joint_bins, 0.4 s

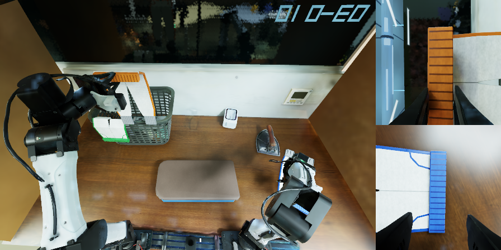R joints -42 91 56 -52 25 78, 163 -486 78, -22 -36 -91, -87 50 1, 61. L joints 12 80 115 -35 40 90, 361 219 583, 89 -46 -1, -1 0 -100, 27. Camera -63 -19 862, 65 2 -76, 1 -100 -2

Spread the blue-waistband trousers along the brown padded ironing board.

128 128 128 128 128 128 144 123 149 144 133 123 128 0
